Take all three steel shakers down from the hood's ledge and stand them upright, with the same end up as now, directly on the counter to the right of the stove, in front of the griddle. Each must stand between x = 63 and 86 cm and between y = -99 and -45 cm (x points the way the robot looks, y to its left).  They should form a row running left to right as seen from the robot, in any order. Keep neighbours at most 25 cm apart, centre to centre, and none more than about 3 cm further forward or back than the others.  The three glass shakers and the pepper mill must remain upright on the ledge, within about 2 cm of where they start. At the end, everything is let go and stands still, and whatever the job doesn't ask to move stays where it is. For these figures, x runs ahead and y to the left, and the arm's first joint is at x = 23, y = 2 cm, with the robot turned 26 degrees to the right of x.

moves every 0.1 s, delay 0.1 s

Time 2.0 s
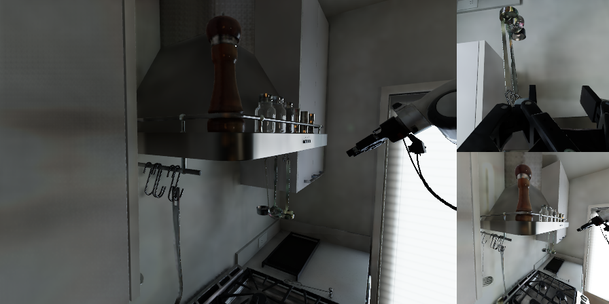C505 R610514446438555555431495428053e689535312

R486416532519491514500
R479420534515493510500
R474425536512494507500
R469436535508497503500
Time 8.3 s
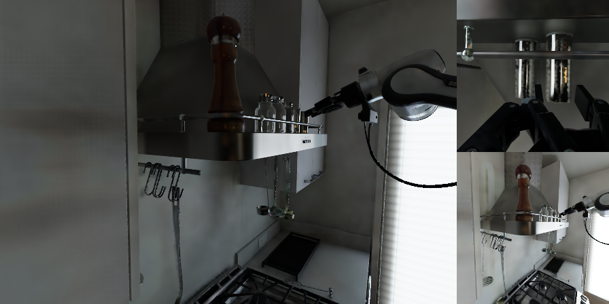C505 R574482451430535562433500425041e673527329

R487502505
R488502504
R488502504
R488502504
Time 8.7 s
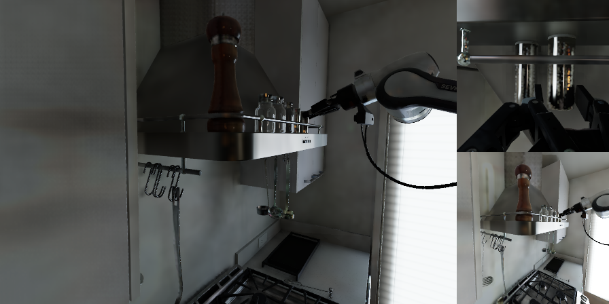C505 R573483453430535563433501426041e672527330

R488502505
R488502504
R490500503
R491499501
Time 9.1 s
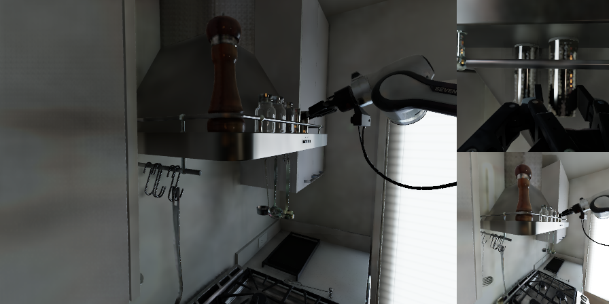C505 R571484454431535563433501426041e671527331

R493498500
R493497499
R493497499
R493497499
R494497500
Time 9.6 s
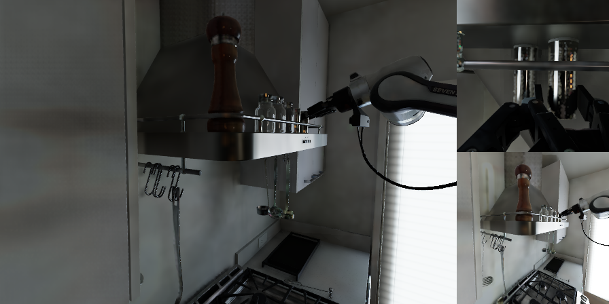C505 R570485454430535563433501425041e671527332

R496497501
R498497502
R500497502
R501498502
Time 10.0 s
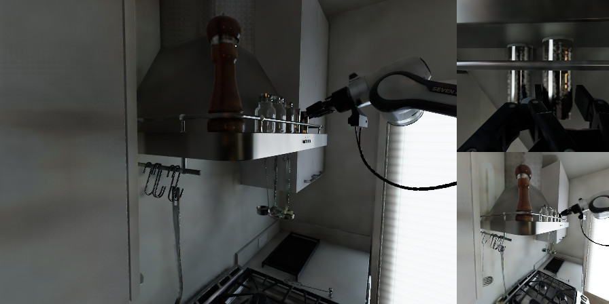C505 R569484454429534561434499425041e671527332

hold
hold
hold
hold
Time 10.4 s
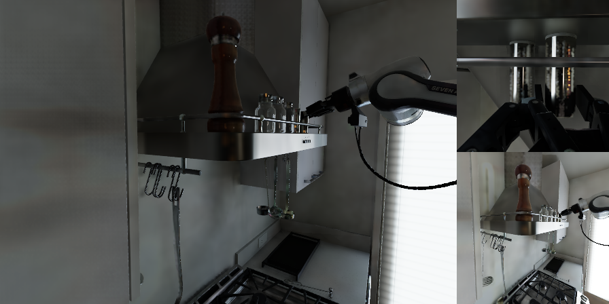C505 R569484454429534561435500424041e670527332

hold
R500501499500500500460
R500501499500500500460
R500501499500500500463
R500501499500500500469
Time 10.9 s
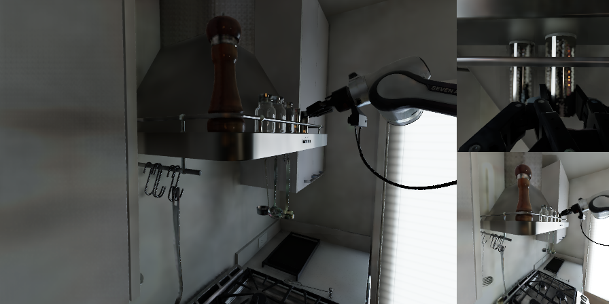C505 R569484454429534561435500424031e670527333

R500501499500500500469
R500501499500500500469
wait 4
R500491499
R500481500
R500469500
R499461501
R501458501
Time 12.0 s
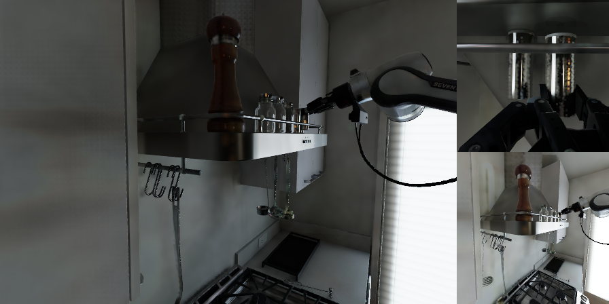C505 R569479453428533561435501424031e669527333

R503457502
R514467494
R525476487
R532484480
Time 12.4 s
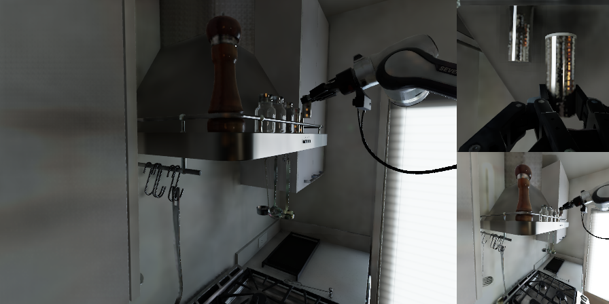C505 R571469452428533561436502423031e667526336

R540492475497502500490
R544497471497502500490
R547503470497502499490
R547517477497502499490
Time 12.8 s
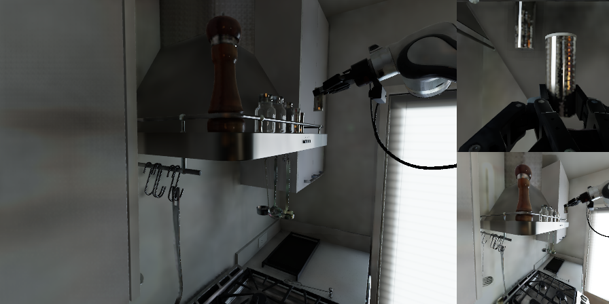C505 R580464445428532561436501423031e671527332

R547529486498503499490
R543537493498503498490
R535543504499503498490
R529545512500503499490
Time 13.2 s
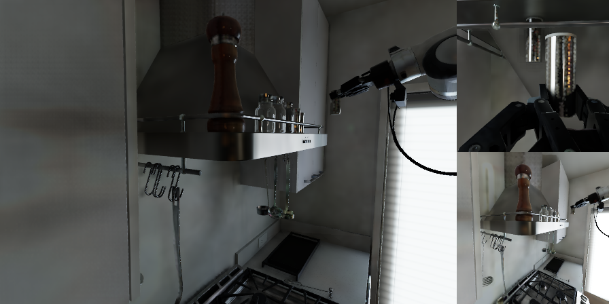C505 R592469442428534561435499424031e679529325

R524546518501503499490
R521547521501503500490
R521546521501503500490
R520544519
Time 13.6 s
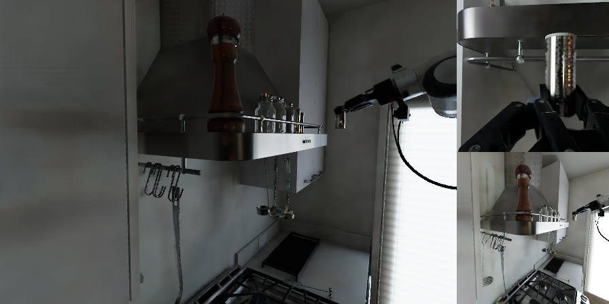C505 R598482448430535563433500426031e685531321

R521543518501503501490
R520542518
R520541517
R519541517501502501490
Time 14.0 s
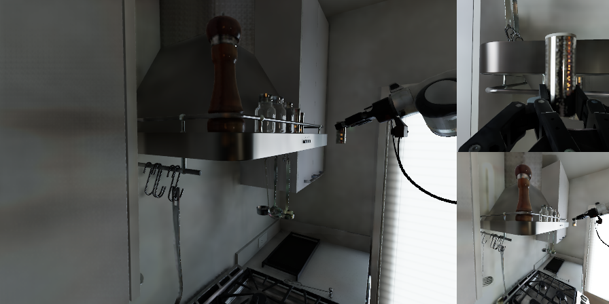C505 R604494455432535565431500428031e688532320

R519540517
R518539517
R517539517501501501490
R517539517
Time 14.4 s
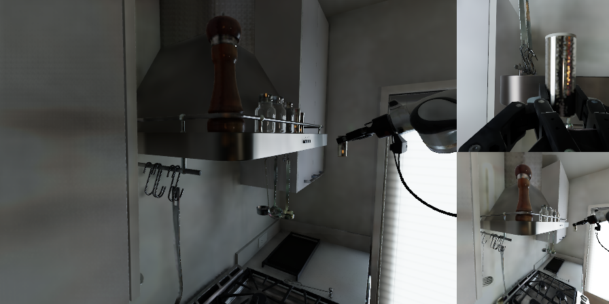C505 R609507462434536566430500429031e690533320

R517538517501502501490
R517538517
R517537517
R516537517502501502490
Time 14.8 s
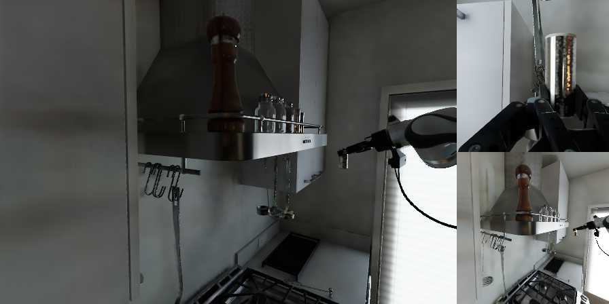C505 R614520469435536567428500431031e692533322

R516537517
R516537517502502502490
R516536517
R516536518
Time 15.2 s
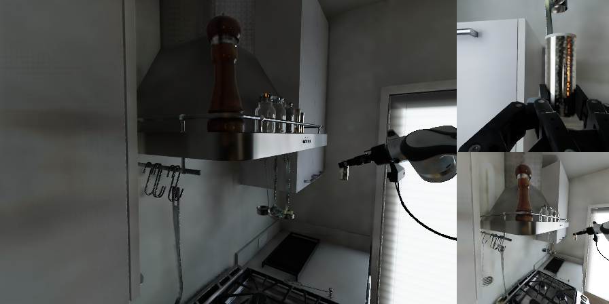C505 R619532476436536568427500432031e695534325

R516535519502501501490
R516535520
R516535520501502501490
R516535520
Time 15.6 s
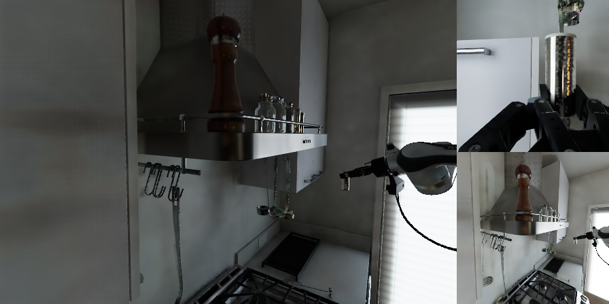C505 R624545482437536569426500433031e699535330

R516535521502502501490
R516535522
R515535522502502501490
R515534522
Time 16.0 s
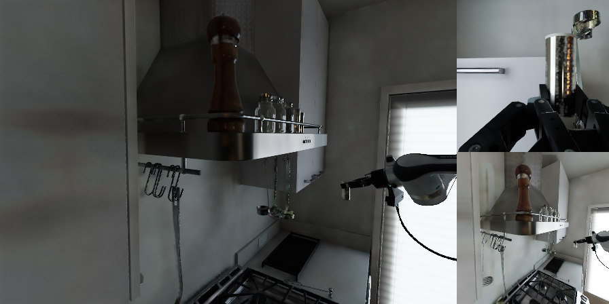C505 R629557489439536571424500435031e702537336

R515533521502502501490
R516533521
R516532521502501502490
R516532521502501502490
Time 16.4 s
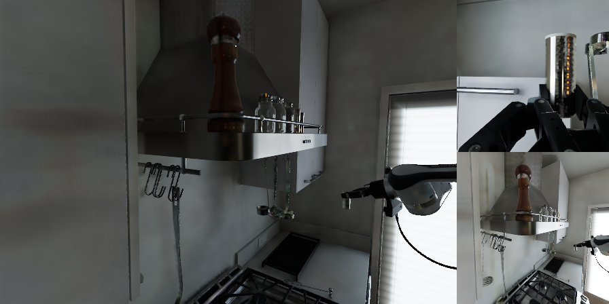C505 R634570496441537572423501437031e705539344

R515532522502501503490
R515531523503501503490
R515530524503501503490
R516529525503501502490
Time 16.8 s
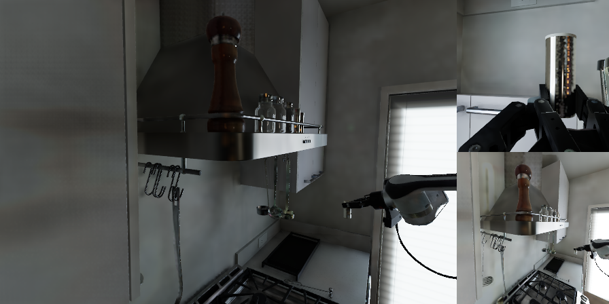C505 R639583502443537573421500438031e709544352

R517527526503501502490
R517527528503501502490
R517527529504501502490
R517528530504501502490
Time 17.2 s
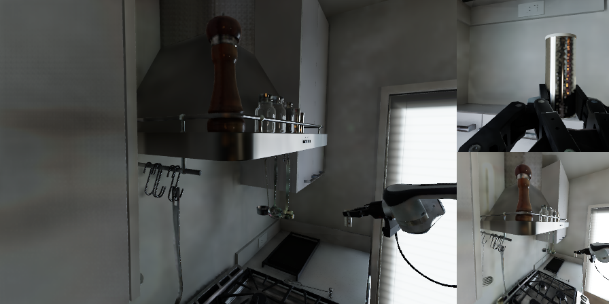C505 R644595508444538574420499440031e714550359

R517529530504501502490
R518529530504501502490
R518529531504502502490
R519529532504502501490
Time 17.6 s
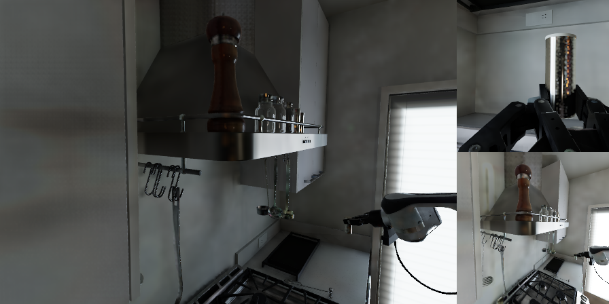C505 R648607515445538575419499441031e718558367

R518530532504502501490
R518530533504502501490
R519530533504502501490
R520530534504502501490
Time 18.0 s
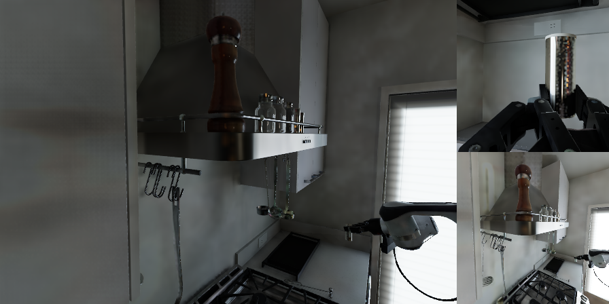C505 R653619521446538575418499442031e720566374

R520531534505502501490
R521531534505503501490
R520532534504503501490
R521533534504503501490
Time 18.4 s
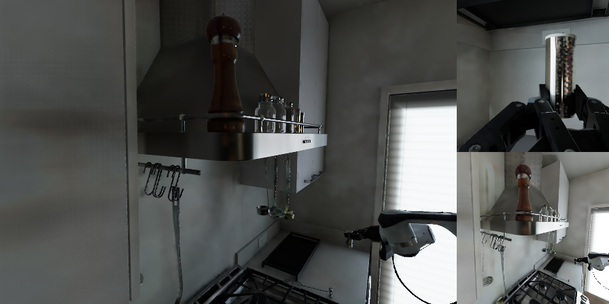C505 R657631528447537576418499443031e722576380

R521533535504503501490
R521533535504503501490
R521533535504503501490
R521534535504503500490
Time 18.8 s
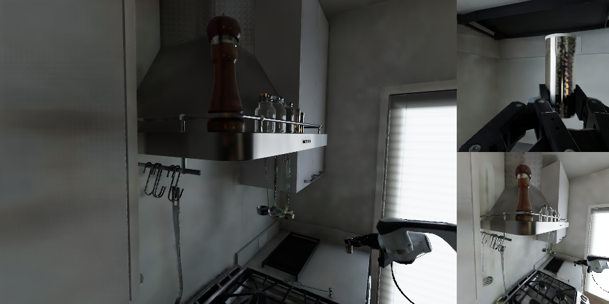C505 R662642535449537578416499446031e722586386

R522534534503502500490
R522535534503502500490
R521535533503501500490
R521536532503501500490
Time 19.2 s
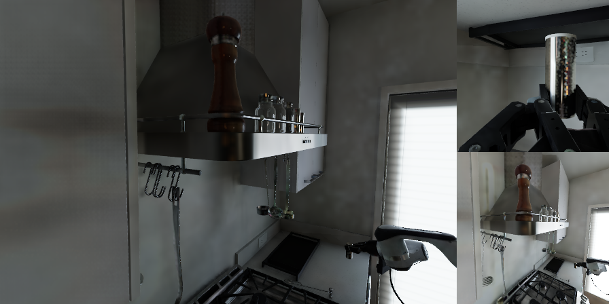C505 R667654542451536579415499448031e720597391

R519535530503501500490
R516530525503501500490
R513525520
R511519516
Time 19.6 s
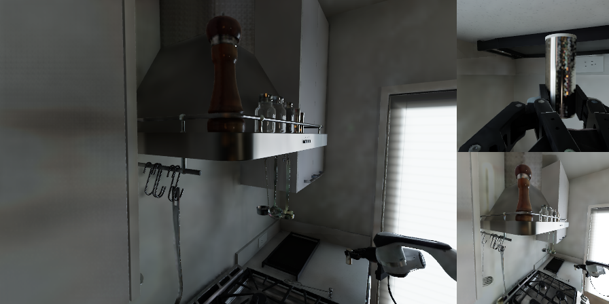C505 R670666548452536580414499449031e718607394

R510516514
R509514512
R508514510
R507514509
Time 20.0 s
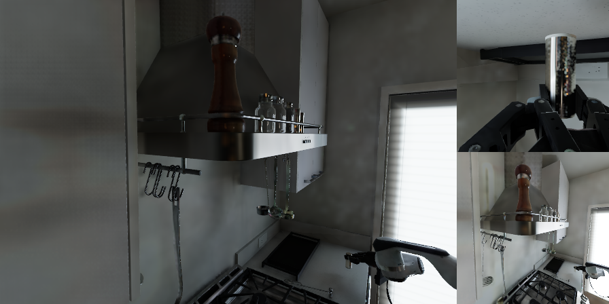C505 R671673550452536580414499449031e716613396

R506515508
R506514508
R506513507e494513504
R506508507e494509503
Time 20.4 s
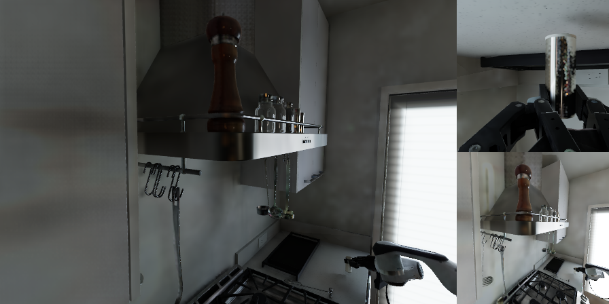C505 R672679550452536580414499449031e715617397

R506504507
R506500508
R505499507
R505500507
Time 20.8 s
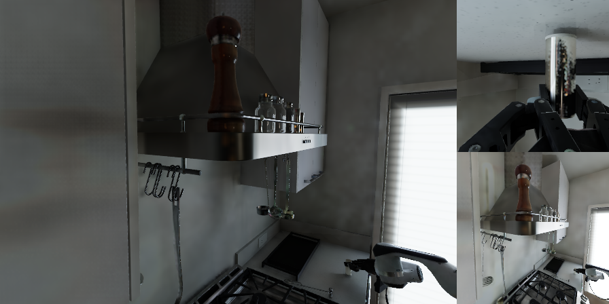C505 R672682550453536580414500449031e714619397

R505500507
R505501507
R505501507
R505502506
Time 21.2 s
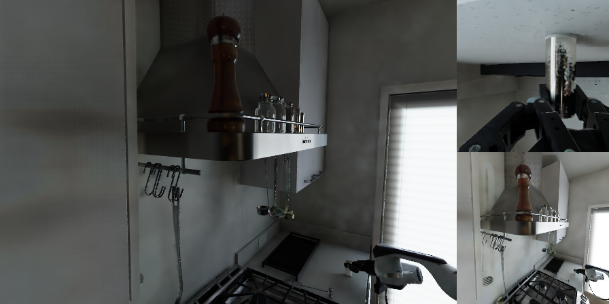C505 R672684550452536580414500449031e713621397

R505502506e496503503
R505502505e496502503
R505502505
R505502505
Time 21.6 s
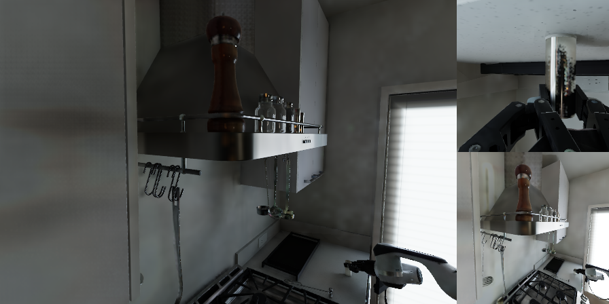C505 R672684551452535581414500449031e713621397

R505502504
R505502504
R505502503
R505502502
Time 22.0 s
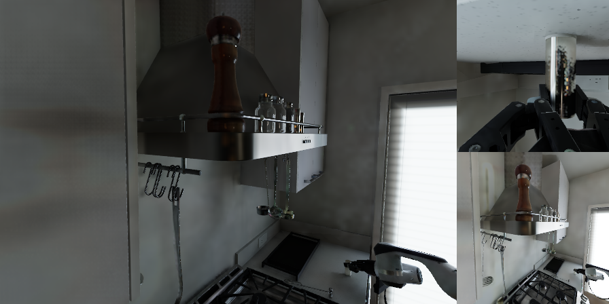C505 R672684551452534581414500449031e712621398

R504502501
R502502501
R501502500
R501502500
